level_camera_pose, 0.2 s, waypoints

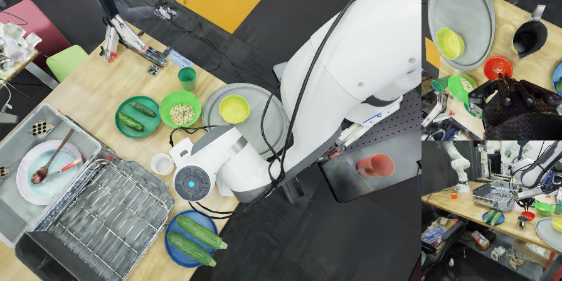R -29 747 138, 4 96 28, -15 28 -95, 13. Camera 854, 0 96 28, 100 0 0
R493687284504596528485528405013

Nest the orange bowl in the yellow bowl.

R491687277504596528485528405038
